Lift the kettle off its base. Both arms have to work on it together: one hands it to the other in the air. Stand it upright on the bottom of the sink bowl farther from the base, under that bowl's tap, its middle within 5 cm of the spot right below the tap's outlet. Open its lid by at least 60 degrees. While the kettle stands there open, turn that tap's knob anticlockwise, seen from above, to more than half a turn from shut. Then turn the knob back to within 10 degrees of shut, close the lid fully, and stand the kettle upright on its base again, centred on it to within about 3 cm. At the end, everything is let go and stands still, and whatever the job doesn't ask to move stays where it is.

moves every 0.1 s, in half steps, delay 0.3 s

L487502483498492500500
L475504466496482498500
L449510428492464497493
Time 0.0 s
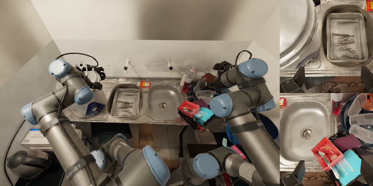C549 R605637375499588548600502498088 L426639379504588547600499495087

L431514403490450495493
L415516384486442495488
L417516384486442497494
L417518386486444497490
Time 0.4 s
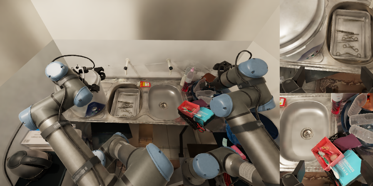C549 R605637375499588548600502498088 L420641371499590544600497509084

L416518388488444497495
L412524390490444495492
L412528392490446495500
L408534396492450495494
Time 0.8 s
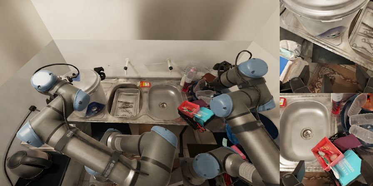C549 R605637375499588548600502498088 L405644350487593533590497544072

L406538401492452495500
L403544405494454496500
L403546407494454496500
L401550411496456496500
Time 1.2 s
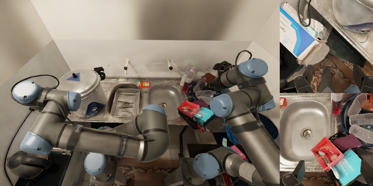C549 R605637375499588548600502498088 L389649331480596522571498571065

L399554415498458494500
L398558419498460496500
L398560421498462496500
L398560421498462496500
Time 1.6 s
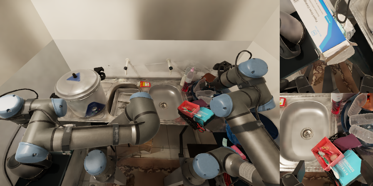C549 R605637375499588548600502498088 L372657315478597513548499588064

L398560421500462496500
L398560421500462496500
L398560423500462496500
L419550440498470496500
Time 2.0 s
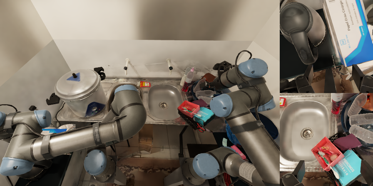C549 R605637375499588548600502498088 L353668301478597506526500597064

L440534454498478498500
L472514478498490500500
L487504491
hold
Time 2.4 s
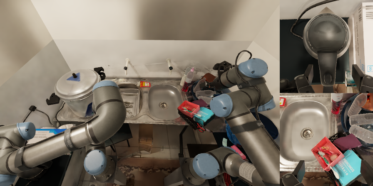C549 R605637375499588548600502498088 L337678288479598501504500600064

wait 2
L514526501500504500500
L530554504500506500500
L528576504502506500500
L514570503
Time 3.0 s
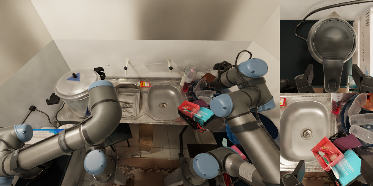C549 R605637375499588548600502498088 L335679286479598500501500600064

L498562500
L496558500
L494546500
L496536502
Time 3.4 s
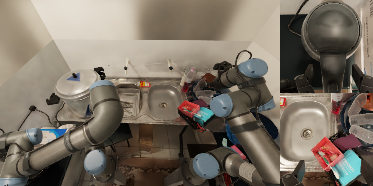C549 R605637375499588548600502498088 L338691287479598501504500600064

L496518502
L498508502
hold
hold
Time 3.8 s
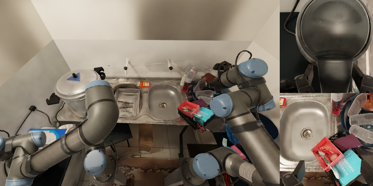C549 R605637375499588548600502498088 L337698287479598501504500600064

hold
L500502500500500500460
L500502500500500500460
L500500500500500500460
L502502500500500498460
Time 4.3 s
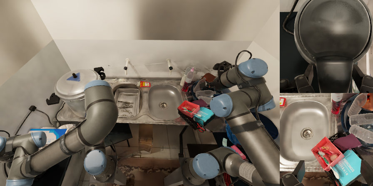C549 R605637375499588548600502498088 L337699287479598501504500600063

L502500500500500500462
L500500500500500500462
L500500500500500500462
hold
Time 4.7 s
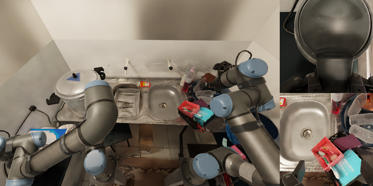C549 R605637375499588548600502498088 L337699287479598501504500600038

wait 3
L502494500
L502486500
L502466498500500504490
L500446494498500506490
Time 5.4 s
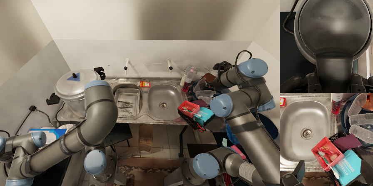C549 R605637375499588548600502498088 L337699287479598501504500600038

L502422494499500508490
L504410494
L506398494
L504394496
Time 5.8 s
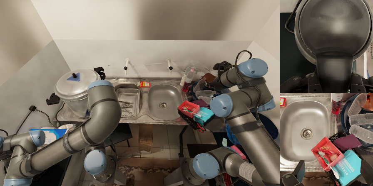C549 R605637375499588548600502498088 L338693287479598501504500600038

L506392496
L506392496
L506394496
L506396496
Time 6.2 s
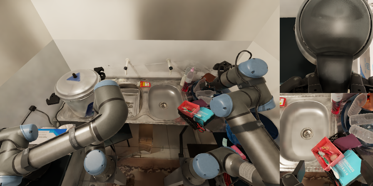C549 R605637375499588548600502498088 L340676286478598501504500600038

L504422498
L502444498
L500474500
L498484498
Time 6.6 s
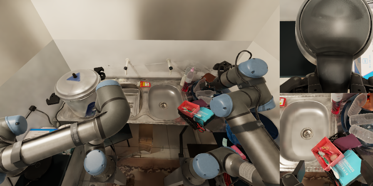C549 R605637375499588548600502498088 L341659286478597501504500600038

L498496498
L498496498
L498496498
L498496500
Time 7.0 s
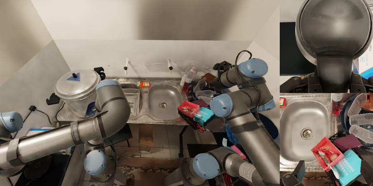C549 R605637375499588548600502498088 L342654286477597501504500600038

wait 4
L500492504
L501484510
L504466526
L507454538
L522446553
L536450559
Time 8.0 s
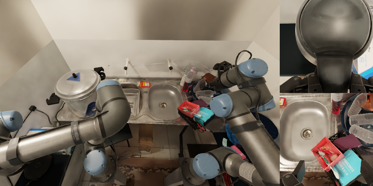C549 R605637375499588548600502498088 L341652287477597501504500600038

L557468566
L567482565
L577496563
L579500560500498500490
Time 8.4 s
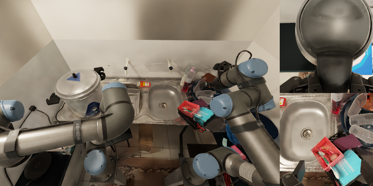C549 R605637375499588548600502498088 L346643296477597501504500600038

L579502558
L579502558
L579502558
L580504556
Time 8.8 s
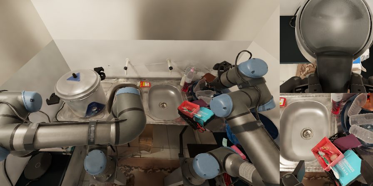C549 R605637375499588548600502498088 L359642307476597501504500600038

L580506554
L582506552
L584506552
L584506550
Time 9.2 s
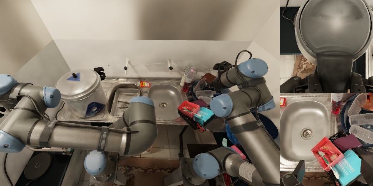C549 R605637375499588548600502498088 L373642318476597501503500600038

L584506548500502498490
L586506548
L588508546500504498490
L587508544
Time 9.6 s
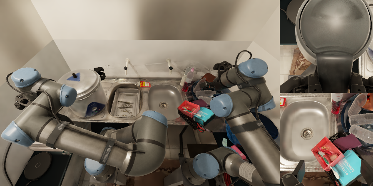C549 R605637375499588548600502498088 L388642327476597501504500600038

L587510542498504500490
L587510542498504500490
L587510540498506500490
L587510540
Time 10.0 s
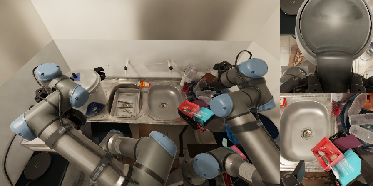C549 R605637375499588548600502498088 L403643336477597502506499600038

L587510540498506500490
L587510540498506500490
L587510538498508500490
L587510538
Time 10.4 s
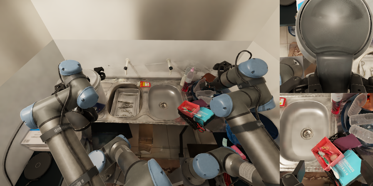C549 R605637375499588548600502498088 L419645344477597502509500600038

L587512540500506500490
L587512542500506500490
L585512542500508500490
L583512542498508500490
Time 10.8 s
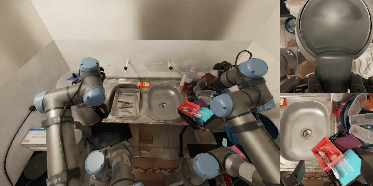C549 R605637375499588548600502498088 L435647351477597503512500599038

L583514542498508502490
L585514542500508502490
L585516542500508502490
L583514544500508500490
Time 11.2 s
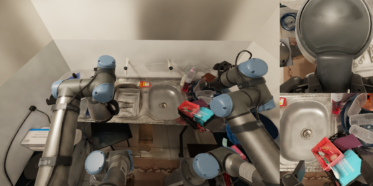C549 R605637375499588548600502498088 L451649358478597504517500599038

L584516546498508500490
L583516544500508500490
L585518544500510500490
L583518544500510502490
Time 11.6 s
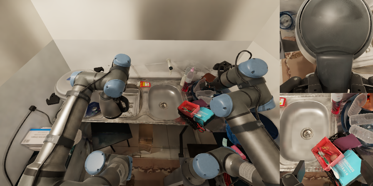C549 R605637375499588548600502498088 L466651366478597505522500598038

R484506499506506502500 L584518546498510502490
R470514498510514503500 L584518546498510502490
R442526496521526507493 L584518546498510500490
R428534497527534508493 L584520546500510500490
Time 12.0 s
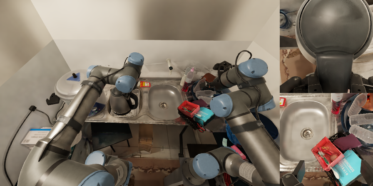C549 R605637375499588548600502497088 L482654374478597507528500596038

R415538496533536510489 L582520546500510500490
R417538496533538510500 L582520546500510502490
R417536494533536510492 L582520548500510502490
R415536496533538512500 L584520548500510502490
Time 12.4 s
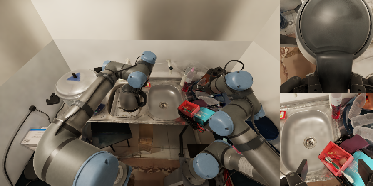C549 R595642374505581558598507482081 L497657382479597508534500594038

R415536496531536512492 L582520548500512500490
R415538496531538512495 L582520546498512500490
R415538494531538510491 L582522546498512500490
R415540494533538508495 L584522546500510502490
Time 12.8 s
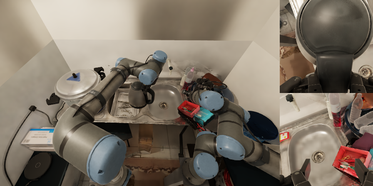C549 R580648374515568571591519462072 L512660391479597510540500592038

R412544502531536510491 L584522546500510502490
R411550511531536510500 L582520548500510502490
R418560534523526508495 L573520545498510502490
R428566551514518503500 L567520537498510502490
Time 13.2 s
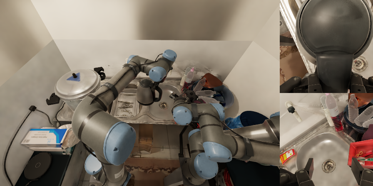C549 R565655373530555578578533447063 L527664399480597511546500589038

R450560556504506502500 L546514525498508502490
R465548547 L529510516
R486524525 L510506505
R495510512 L504504502
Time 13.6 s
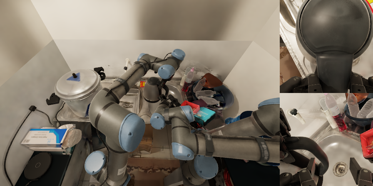C549 R551666379539546579568544441058 L541667407480597512551500586038

hold
hold
hold
hold
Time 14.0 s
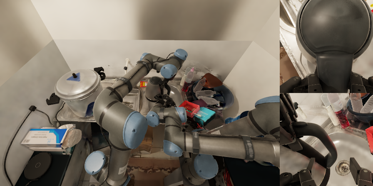C549 R547670383540546579568544441058 L544668408480597512552501585038

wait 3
R514514527
R526526554
R538538573
R535536572
R532534560
R528530552
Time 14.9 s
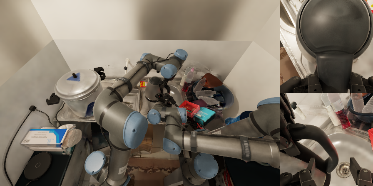C549 R550673389540546579567544441058 L543668408480597512552501585038

R521524539
R519520535
R511512517500500498460
R505506508500500498460
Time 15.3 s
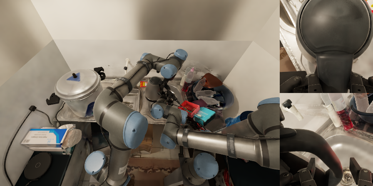C549 R556679400540546579568544441058 L543668408480597512552501585038

R500500500500500500460
R500500500500500500460
R500500500500500500466
R500500500500502500466
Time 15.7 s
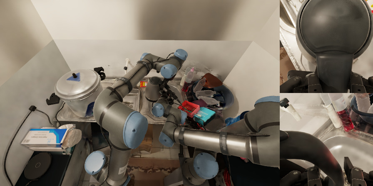C549 R557681403540546579568543441037 L543668408480597512552501585038

R500500500500500500466
hold
hold
hold
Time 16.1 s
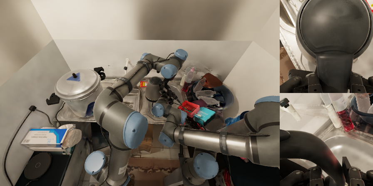C549 R557681403540546579568543441034 L544668408480597512553501585038

hold
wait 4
L498500502502500500522
L498500502502500500522
L498498502502500500522
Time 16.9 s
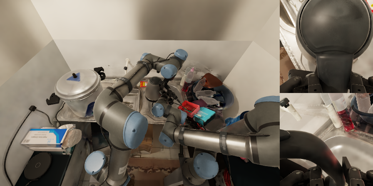C549 R557681403540546579568543441034 L544668408480597512553501585038

L500498498498500500516
L509456491
L519412487
L517382483500496498500
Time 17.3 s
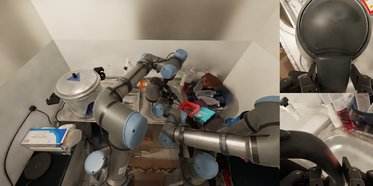C549 R557681403540546579568543441034 L543667409480597513553500585058

L507386479500490496500
R504504500500508500490 L454406473499470488500
R510510501500516500490 L409426467499452480500
R524522500500534500490 L367450464496436474500
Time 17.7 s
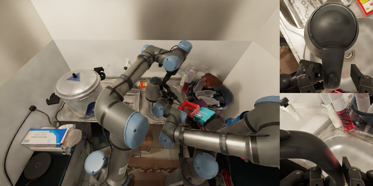C549 R558681403540546579568543441034 L545652406480597512551500586060

R532532500500544500490 L363458462496434472500
R536538499500552500490 L357468466498432474527
R536542501500552500490 L357470466498432474527
R534546505500552500490 L357476468500426476526
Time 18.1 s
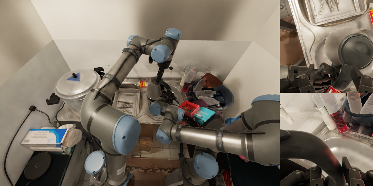C549 R560684403550546573560543432034 L529639401489599506524497597060

R533554508500552500490 L355480471502422476514
R525566516500552500490 L354490473505414480500
R520576523500552500490 L352496477507408483500
R512590533500548500490 L352506481507400487500
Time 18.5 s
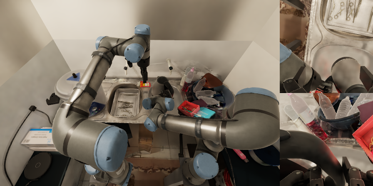C549 R566691404571546554535544417034 L503634395503600503479497598086

R507596538498546498490 L352512485509394489500
R503600544498540498490 L353516487509390491500
R501598546498538498490 L353518487509390491500
R501592544500528500490 L407512491506430496500
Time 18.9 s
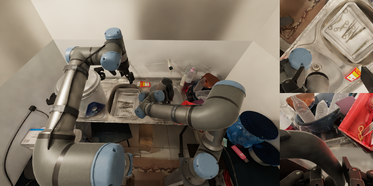C549 R570705409584546530507544411034 L476633391509599512428498569087

R499584542500522500490 L460506495502470498500
R501578538498514500490
R501578540498510500490
R502568526498506500490
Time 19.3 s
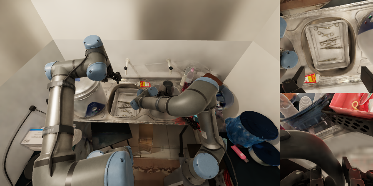C549 R570721417588546511488544411034 L455636389504598521402500520087

R501558516
R500544504
R500538500
R502526498
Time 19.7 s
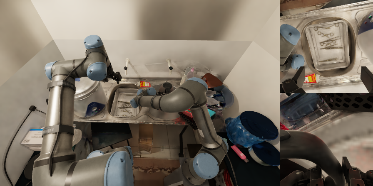C549 R570734424588546506483544412034 L455636389504598521402500520087

R502518496
R502514496
R502514496
R502512496
